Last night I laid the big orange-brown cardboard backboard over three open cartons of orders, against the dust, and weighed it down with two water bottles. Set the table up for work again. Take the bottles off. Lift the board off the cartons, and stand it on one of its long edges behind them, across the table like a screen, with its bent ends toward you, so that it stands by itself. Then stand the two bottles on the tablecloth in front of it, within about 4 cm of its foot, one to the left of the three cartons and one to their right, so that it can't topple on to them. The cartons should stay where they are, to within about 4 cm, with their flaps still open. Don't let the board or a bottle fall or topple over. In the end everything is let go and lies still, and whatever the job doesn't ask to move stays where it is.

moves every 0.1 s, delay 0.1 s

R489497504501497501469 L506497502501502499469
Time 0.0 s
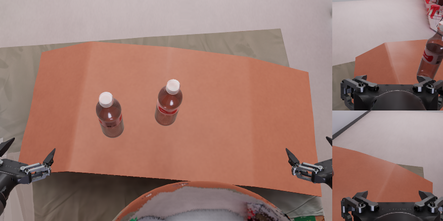C570 R584707306475558577596502529103e585659158 L419706307520557580597501476104e437673162

R477495508502493503469 L512494504503504499469
R461490514504488504478 L520490507505506498477e482488495
R452488517505486505495e532505519 L525487508505508497493e475485495
R444487520506484506500e537508527 L529488507505510498500
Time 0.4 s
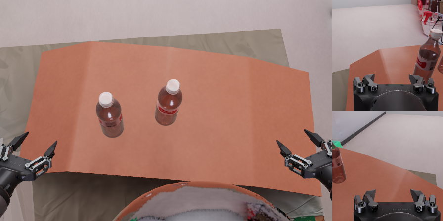C570 R573704310463554576591504541073e591662162 L425702309526552581595500469074e433671161

R441488520505482507500 L531485509507510498500
R440486521505482507500 L532484510507510497500e481497504
R441485522506482506500 L532483510507510497500e477497506
R440485522506482507500 L531486509506510497500
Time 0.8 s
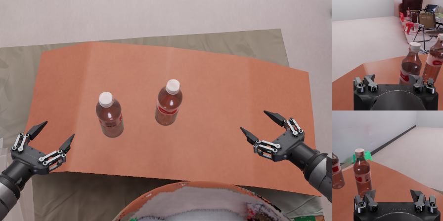C570 R548699318440544567577508563073e604668177 L438696313540543581590500456073e426670163

R440486522506482507500e525522560 L531485510507510496500
R445487520506484506500e519519559 L528485510507510497500
R451489519505485505500 L526487508506509498500
R461491514503488504500 L520490507504506498500
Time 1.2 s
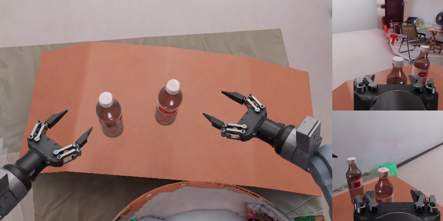C570 R524693326422532553558508581073e613677198 L451690317553533578583501444073e421672167

R473493512503492503500 L515493505503505498500
R486497506502496502500 L508496503502503499500
R496500503 L502499501
hold
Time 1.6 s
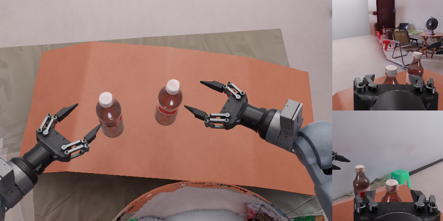C570 R515691330416527546550507586073e613682211 L456687318558529576579502439073e419674170

hold
hold
R492502504500500501485 L506503507500500500485
R484505508500500501485 L511506514500500500485
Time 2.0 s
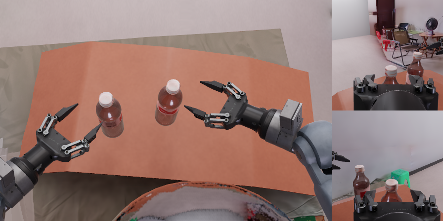C570 R514691331415527546550508587071e612683211 L456687319558529576579502439071e418675171

R477507513500500501490 L516508522500500500489
R473508516500500502500 L519510526
R476507514 L517507522
R482506511 L513506517
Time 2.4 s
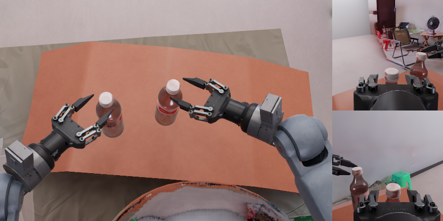C570 R505693336415525546549508587059e607688217 L463691327557530576580502439059e417681179

R491503507501500500460 L507504510501500500460
R497501503501500501460 L503502504501500500460
R500501501500500500460e505497502 L500501501500500500460
R500501500499500500468e505497503 L500500501500500500468
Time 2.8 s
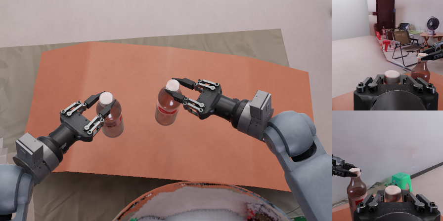C570 R501694338415524546549508587033e604690221 L465692331558529576579502439033e416684183

R500493499500500500468 L500493501500500500468
R500486499500500500468 L500486500500500500468
R499476500 L500476500e489496504
R499467502 L502468501e486496506
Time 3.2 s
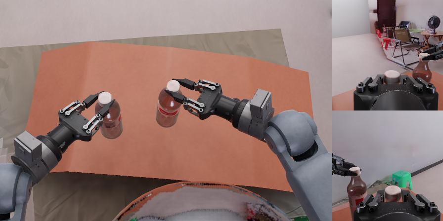C570 R501693337415526546549509587033e606689222 L465691331557531576580501440033e416684184

R499474502 L502477501
R499486501e507496505 L502487501
R500493500e507496503 L501493501
R499493500 L501493501
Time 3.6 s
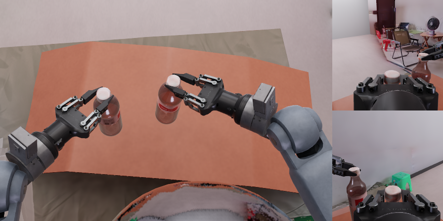C570 R502688338415526546549509586033e607689223 L465685331557530576580501439033e413683185

R498492500 L502493501
R498492500 L502493501
R499494500 L501495501
R500497501 L500498500
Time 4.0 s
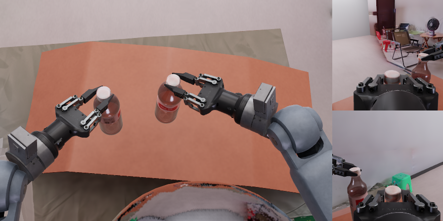C570 R501687338415525546549508587033e607688224 L465684331558529576579502439033e413683185

hold
hold
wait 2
R509501493500503500490 L495500494500498500490
R518502486500505499490 L490500489500497500490
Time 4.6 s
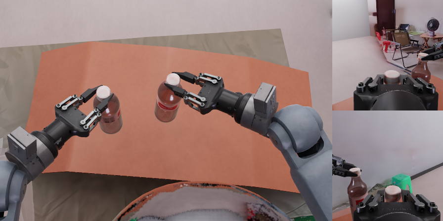C570 R502686338415524547550508586033e608687222 L465683331557529577580502440033e413682184

R532503473499508499490 L482501482500495500490
R542502466500511499490 L476500476500493499490
R549505459499513498490e513453419 L472501470500492499490e524468454
R552504455499514498490e503444414 L470501468500491499490e527463454
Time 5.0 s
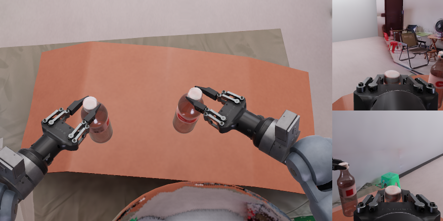C570 R517687328423525558562507578033e611678200 L456683323551528581584502446033e420675171

R553505453499515498490 L468503467500491499490
R554506454498515498490 L468502467500491499490
R555507455498515498490 L468502468500491499490
R555507455498515497490 L469502468500491499490e519450471
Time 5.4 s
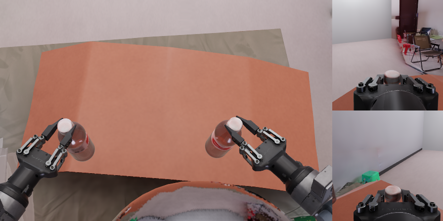C570 R539688310438527574577506563033e604654167 L443683309540525588591502458033e433660155

R555508454498515497490 L468503468499491499490e512445474
R555507455498515497490 L467507466498491500490
R556509455498515498490 L466505466499491499490
R557510455498515498490 L466505467499491499490e513455488
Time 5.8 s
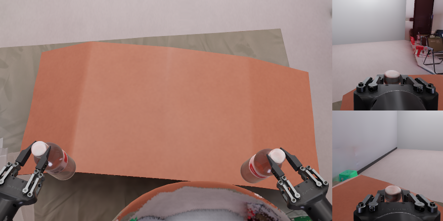C570 R562689292456528585589504545033e584628147 L430682296529524592595501469033e442642145

R557519456497515498490e480455494 L466515468499491499490e502458491
R555526457497514498490e492467499 L468526467499492499490
R539545466497510499490 L475547475499493499490
R527559476498508499490 L482564483499494499490e484515504
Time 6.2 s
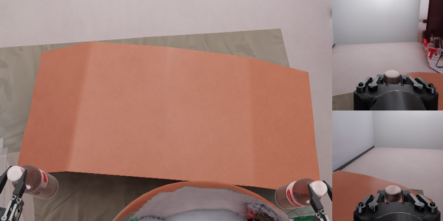C570 R584696276475530592597502526033e575615144 L418689284519523595598500480033e445632143

R513563489499504500490e513541504 L490571492499497498490e471524508
R506563495e518544508 L497575495
R500564498 L498575498
R501564498 L497574500e481542518
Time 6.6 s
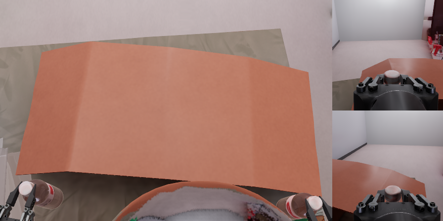C570 R588720272479531593598501521033e577631145 L415716281517523596599499483033e439643146

R502556499 L497565499e480533517
R502548498 L498556497
R501534498 L499540498
R499524497 L499527499
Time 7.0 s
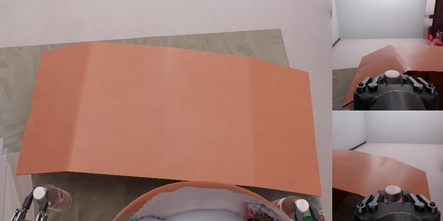C570 R589740273480531593598502521033e578647150 L414739282516523596599499484033e434657152

R499513498 L500514499
R499507498 L500508499e492501502
R499504498500500500526 L501504499500500500526e491498501
R498503498499500500526e506498501 L501503498500500500526
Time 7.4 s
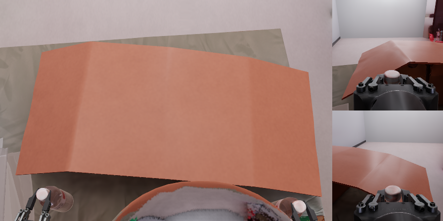C570 R589745273480530593598502521034e578651151 L414744282516523596599499484034e433661155

R498504497499499500523e506497501 L501504497499500500523
R498505495498499500507 L501506496498500500508
R499507495 L501507496
R499506495 L501506496
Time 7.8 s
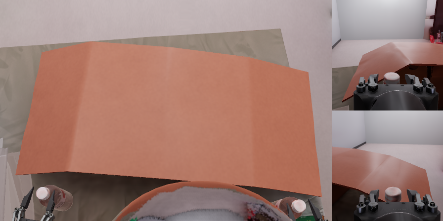C570 R589744273480530593598501521058e579651151 L414743283516522596599499484058e432661155

R499504496 L500505497
R499503497 L500503498
R499502499 L500502499
hold
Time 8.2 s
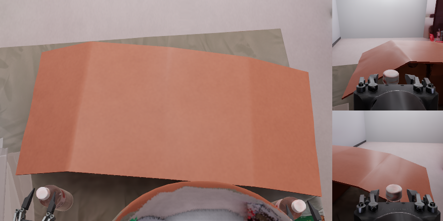C570 R589745272480531593598502521058e579650151 L414744282516523596599499484058e432660154

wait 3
R499485496500499498500 L501486496500501502500
R498471493500498496500 L503472492500502504500
R490477497500493487500 L511477497499507514500
R481491504500488478500 L520491503498511523500
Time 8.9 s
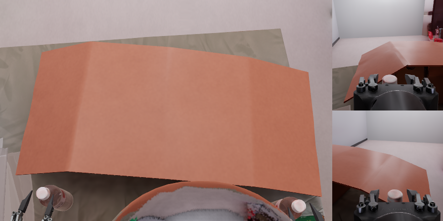C570 R587740270478534592597496524058e578645149 L416740279517526595598505481058e432655152

R479495507501487476500 L521494507499511525500
R480495507501488475500e499492497 L521494507499512525500e498488495
R479495507501488475500e505489498 L522494507499512525500e490485496
R474496506500486476500 L525495506498513525500
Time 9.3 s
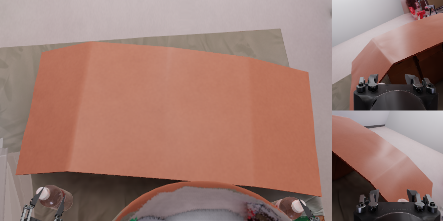C570 R579740271476543587582462542058e573643147 L424739281522537590584540463058e435651149

R476497507502487476500 L526495506500513525500
R476497508503488476500e501495499 L524494507502512525500e495491498
R476502508508490479500e508501502 L525497507507511523500e488494500
R472505506512490481500 L528499506511513522500
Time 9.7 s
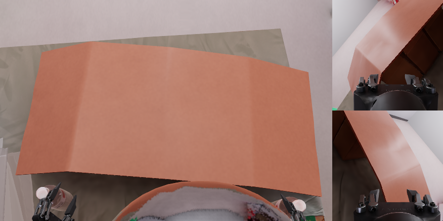C570 R570740274477549584553434553058e571642146 L435738283522545586554568451058e435649148

R476515504516493485500 L525505504516512519500
R478517506519495488500e510533514 L522506505520511515500e485520512
R480523504519495489500e522538521 L520511503520511514500e475523517
R477524502520493490500 L521513501520513515500
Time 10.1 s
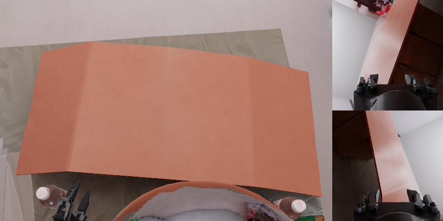C570 R560744277478531592530412537058e572652150 L446738284527528592523591465058e432654151

R480524502519495491500 L519512502519511514500
R482524502517496491500e512542531 L516512503518510513500
R487519502513497493500e517532528 L512509502514508510500e485522520
R489515501509496494500 L508508502510505508500e486516516
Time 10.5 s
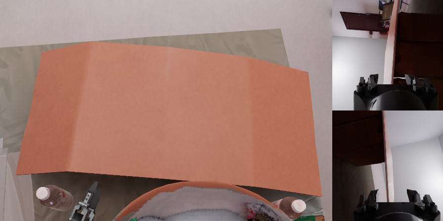C570 R552750278474507596515402512058e575668160 L454741284539508592500600491058e427665159

R494509500504498497500 L505505501504503504500
R499505500 L502503502
hold
hold
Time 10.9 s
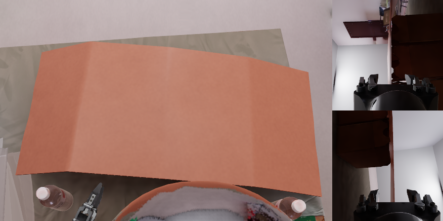C570 R550754278472503596511401507058e577673165 L456743284542505591494600497058e424668162

hold
hold
hold
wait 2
R497499512500500500468 L504500510500500500468
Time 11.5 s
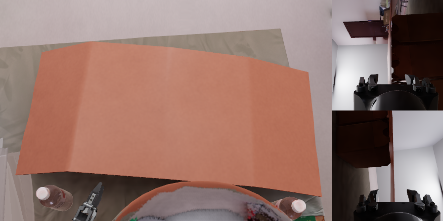C570 R550753278472503596511401506058e577674165 L456743285542505591494600497058e424668163

R494499523500500500468 L508500520500500500468
R491496535501501500478 L512498531501499499477
R489497540501501500494e510515518 L515498535501499499493
R491496535e515513519 L514497531e498516515
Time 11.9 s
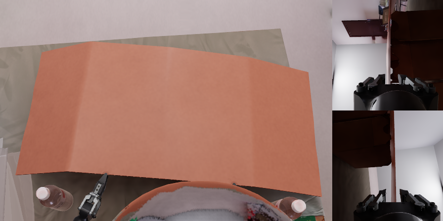C570 R547754288473504596511401507027e576677168 L460744294541506591494600496028e425673165

R492497527 L510497525e495512514
R495499514500499500474 L505499513501501500474
R498499506500500500474 L502498505501500500474
R500501501500500500485e508500503 L500500500500500500484
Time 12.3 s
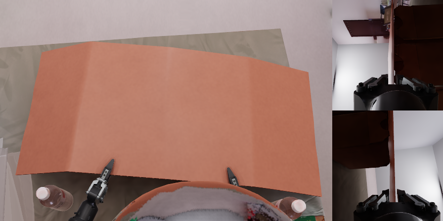C570 R544753298472503596511401506011e580681173 L463743302541504591495600497011e425677170

Re508500503
R500492500 L500491500
R500483499 L500482500
R500473500 L500472500
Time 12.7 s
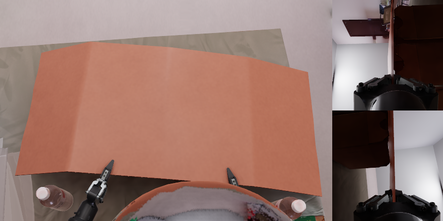C570 R544752298472503596511401507006e582680173 L463742302541506591495600496006e425676169

R500467501e516482490 L501466501
R501477501e514488495 L501476501e492489494
R500490501 L500488501e493496499
R500498501 L500496501
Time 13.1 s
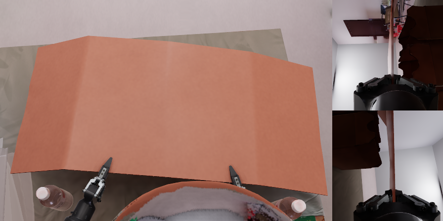C570 R544743298472503596511401506006e586675170 L463734302541505591495600497006e423672166

L500497501
L500497501
R500498501 L500497501
L500497501
L500498500
hold
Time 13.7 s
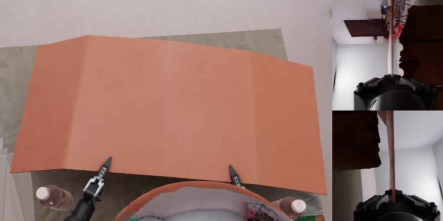C570 R544743298472503596511401506006e586674170 L463733302541505591495600497006e422671166

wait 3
R500492507496500500496 L500491508496500500496
R500484515492500500496 L500483517492500500496
R500468525489500501496 L500468528490500501496
R499462531486500501496 L500461534487500501496
R499454534487500501496 L499454538487500501496
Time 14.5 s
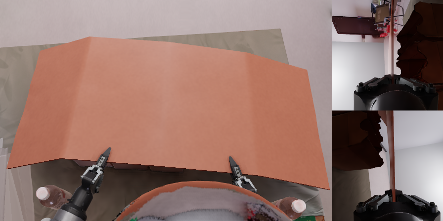C570 R544737305472518594511403522006e590670168 L463728309541520589494598481006e419669166

R499453535487500501496 L500453539487500501496
R500454536486500500496 L500454540487500501496
R499455537486500500496 L499455541487500501496
R499456539486499501496 L498457543487500501496
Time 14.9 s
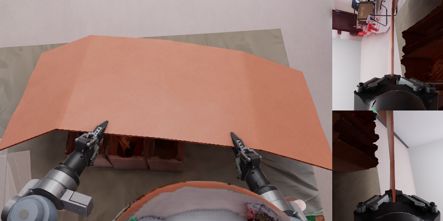C570 R543723318471541587513412546006e596669171 L462714324540542581494590457006e414675175

R499457540486499501496 L498458544487500501496
R499459542486500500496 L498460545486500502496
R499461543486500500496 L498462547486500502496
R499463544485499500496 L497466548485500501496
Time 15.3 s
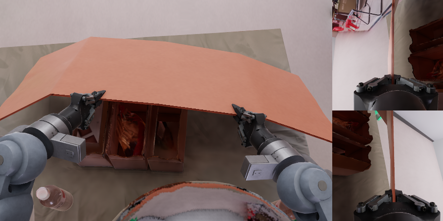C570 R543709332470561573514427567006e601683196 L462700341539561569493576436006e404687209

R498466545484499501496 L496470548483500501496e473479612
R497471547483500501496 L495474550482499501496e477463607
R497476547481499501496 L494480551481499502496
R497481548480499501496 L495487551480499501496
